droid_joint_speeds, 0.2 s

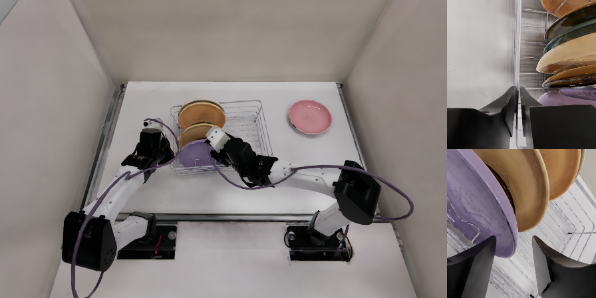R joints 60 88 54 9 23 -18, 283 32 172, 74 51 -43, 67 -61 42, 45. L joints -12 61 36 -18 -3 -24, 288 238 111, 71 -10 -69, 14 -95 27, 5. Camera -170 26 940, 50 1 -87, 1 -100 0

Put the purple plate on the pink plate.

[0.02, 0.05, 0.02, 0.02, 0.04, 0.01, 0.72, 0.00, 0.00, 0.00, 0.00, 0.00, 0.00, 1.00]
